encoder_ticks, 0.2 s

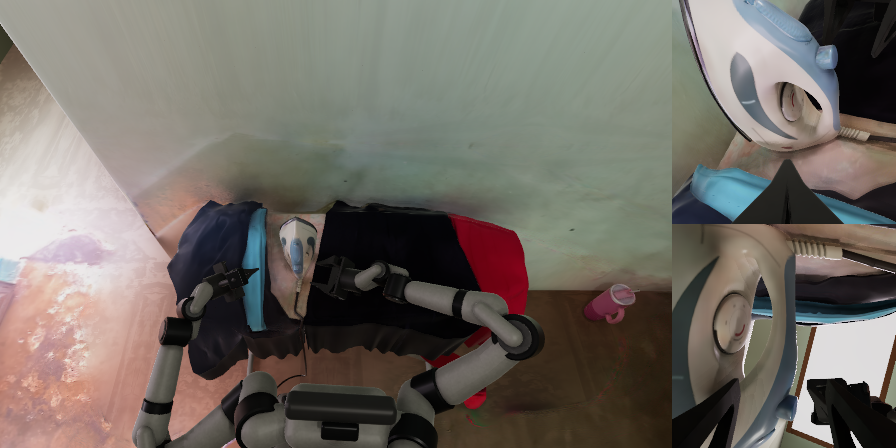R joints 39 144 75 -141 -78 6 5, 373 68 124, 30 86 -42, -95 21 -24, 54. L joints 49 61 82 -145 56 11 -58, 360 234 153, 60 -72 -36, -78 -42 -47, 0. Camera -91 22 1146, 52 0 -85, 5 -100 3
2487,3685,2902,439,1163,2111,2104,54,2601,2742,2983,400,2682,2179,1383,0

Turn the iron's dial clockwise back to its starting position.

2461,3624,2890,405,1177,2083,2089,54,2597,2744,2981,399,2683,2181,1384,0
